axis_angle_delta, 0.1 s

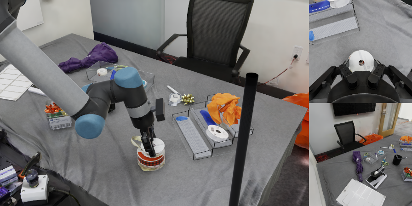R 443 -437 79, 15 -22 -96, -82 -58 0, 79. Camera -243 -936 837, 67 48 -56, 58 -81 0

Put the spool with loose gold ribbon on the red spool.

position: -0.1 0.1 -0.5; rotation: 0.88 0.48 0.01 0.2; gripper: 3.9
